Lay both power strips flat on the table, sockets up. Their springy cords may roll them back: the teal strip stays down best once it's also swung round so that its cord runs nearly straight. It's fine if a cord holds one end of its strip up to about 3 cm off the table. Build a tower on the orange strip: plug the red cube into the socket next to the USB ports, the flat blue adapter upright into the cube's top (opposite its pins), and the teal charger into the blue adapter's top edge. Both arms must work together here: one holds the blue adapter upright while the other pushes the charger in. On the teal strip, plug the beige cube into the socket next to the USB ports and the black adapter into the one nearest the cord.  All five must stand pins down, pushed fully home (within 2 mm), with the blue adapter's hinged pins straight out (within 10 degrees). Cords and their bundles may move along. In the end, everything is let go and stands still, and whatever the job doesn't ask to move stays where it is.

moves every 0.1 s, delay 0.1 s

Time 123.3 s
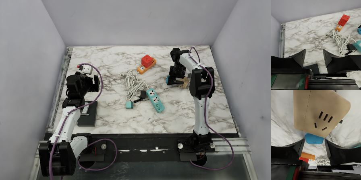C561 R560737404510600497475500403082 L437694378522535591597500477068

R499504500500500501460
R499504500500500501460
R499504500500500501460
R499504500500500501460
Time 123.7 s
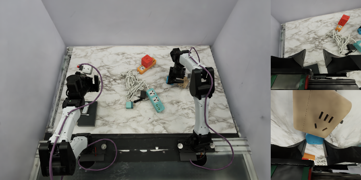C561 R560737404510600497475500403064 L437694378522535591597500477068

R499504500500500501460
R499504500
R499504499
R499504498
R499503498
R499504498
R499504498
R499503498
R499504498
R499504498
R499503498
R499504498
R499504498
R499504498
R499496501
R499489504
R496473510502497500490
R494457516505494498490
R491450516510489495490
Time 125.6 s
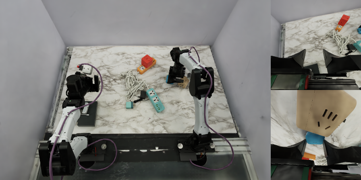C561 R559734407509600500475502403064 L437694378522535591597500477068

R490450511513484492490
R489458504514481489490
R489452506517479488490
R491446512522479488490
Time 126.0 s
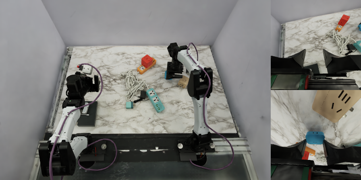C561 R554728408514599508490510401064 L437694378522535591597500477068

R493444517524479488490
R493448519525479488490
R493452520525479488490
R493455521525479487490
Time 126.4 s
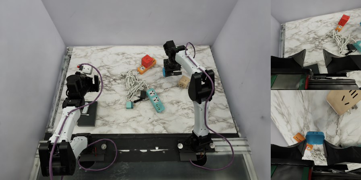C561 R550719410519594528510526404064 L437694378522535591597500477068

R491454522526479487490
R490452523527479488490
R490451524528479488490
R490450525528479488490
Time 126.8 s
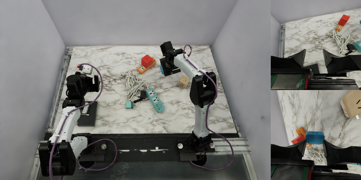C561 R546716412519587545532538413064 L437694378522535591597500477068

R489449526529479489490
R488449527529480489490
R487448526530480489490
R486447526531480489490
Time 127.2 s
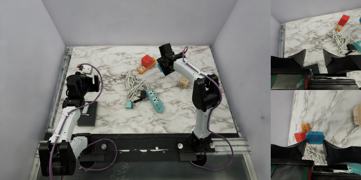C561 R543712415515577562552547429064 L437694378522535591597500477068

R486445526531480490490
R486444526531480490490
R485442527532480491490
R483441525532479491490
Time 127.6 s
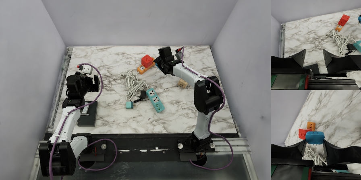C561 R540710418509564576569551449064 L437694378522535591597500477068

R480441523532479492490
R478440522532478493490
R477439521532477493490
R477438520532477493490
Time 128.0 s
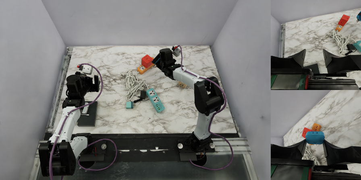C561 R536708422498551586582551472064 L437694378522535591597500477068

R477437520533477493490
R477439519533477494490
R477442518533477493490
R478447517532477493490
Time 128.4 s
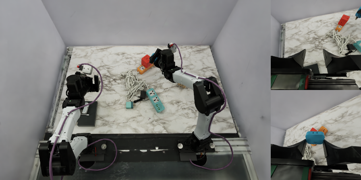C561 R530702425482535592588547500064 L437694378522535591597500477068

R480452517531477492490
R482461517530478492490
R485467516529478491490
R485470514529479491490
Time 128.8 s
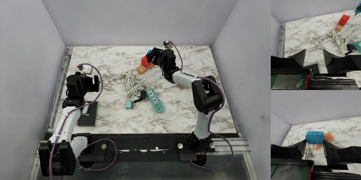C561 R524698428464520591588539526064 L437694378522535591597500477068

R484470513530478491490
R483469512531478491490
R483469513531478492490
R484468514532478492490
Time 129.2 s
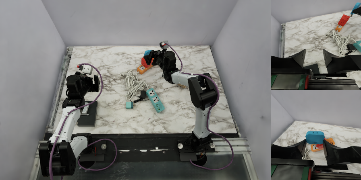C561 R520702430448512584584526548064 L437694378522535591597500477068

R484465515534478493490
R489464514531482495490
R494464512527487497490
R498465510523492499490
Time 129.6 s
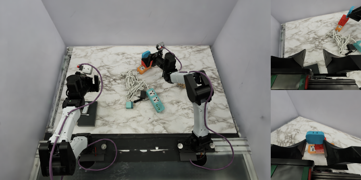C561 R516706432434505575575513565064 L437694378522535591597500477068

R500465510521495500490
R501467510519497501490
R503470511516498501490
R504473511515499501490
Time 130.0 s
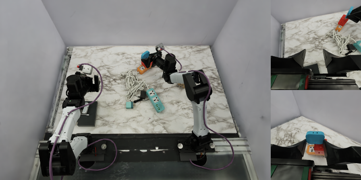C561 R515706432431500572572508569064 L437694378522535591597500477068

R506475511513500501490
R506475511512500501490
R506475510511501501490
R505475510511501501490
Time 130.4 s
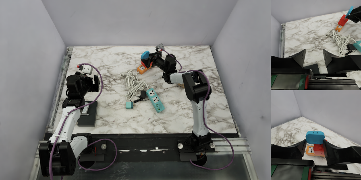C561 R515706432430498571571507570064 L437694378522535591597500477068

R505475510511501501490
R505475510511501501490
R505475510511501501490
R505476509510501501490
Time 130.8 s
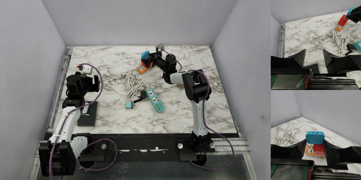C561 R516706433430497572572505570064 L437694378522535591597500477068

R503477507508500501490
R500483503506500501490
R498490500503499500490
R498496498
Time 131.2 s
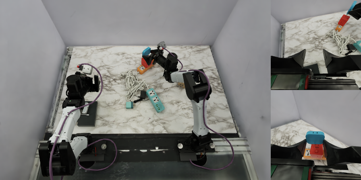C561 R517701435431491572572501569064 L437694378522535591597500477068

R498499498
R499499498
hold
hold
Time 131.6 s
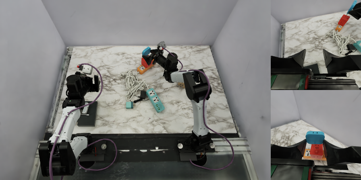C561 R517701435431491571572500570064 L437694378522535591597500477068

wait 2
R501502500499502501490
R502505500499504501490
R502505500500504501490
R504508500500505501490
R505510500500507501490
R504512499499506500490
R503513499499506500490
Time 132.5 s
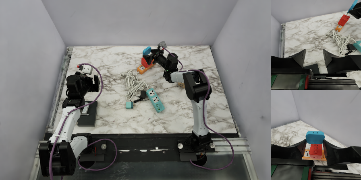C561 R518701436433490574574500567064 L437694378522535591597500477068

R503512499499505500490
R502512499499504500490
R501512498499503500490
R500513498499503500490
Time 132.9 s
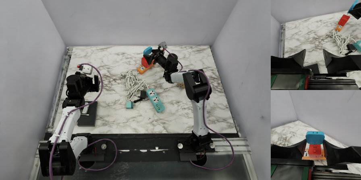C561 R519701436435490575576500565064 L437694378522535591597500477068

R500514497499503500490
R500514497499503500490
R500515497498502499490
R500515498498502499490
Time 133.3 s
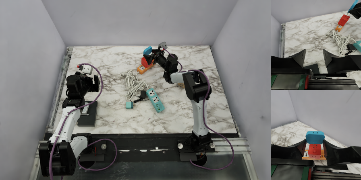C561 R519700436436489576576500565064 L437694378522535591597500477068

R500515498498502499490
R500513498
R500511498
R500509500
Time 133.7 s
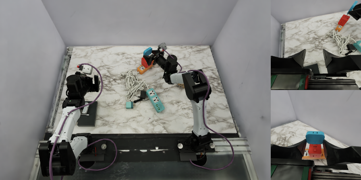C561 R519702436437490577577500564064 L437694378522535591597500477068

R501506501
R501503501
hold
hold
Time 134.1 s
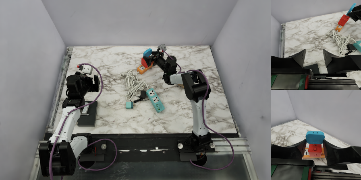C561 R519704436437491577578500563064 L437694378522535591597500477068

R499498500
R499498500
hold
hold
R500498500
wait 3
R499499500
R499500500
R499502501
R499503501
R499505501
R499507501
R499509501
R500510501
R500510501
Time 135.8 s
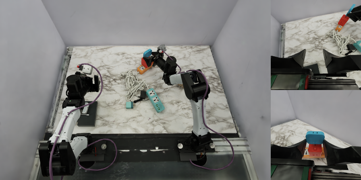C561 R519706436437491577578500563064 L437694378522535591597500477068

R500509501
R499507500
R499505500
R499504500
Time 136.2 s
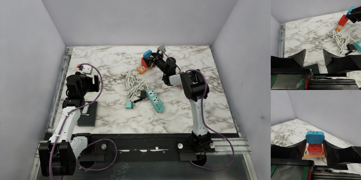C561 R519708436437491577578500563064 L437694378522535591597500477068

R500503500
R500503500
R500504500
R500504500
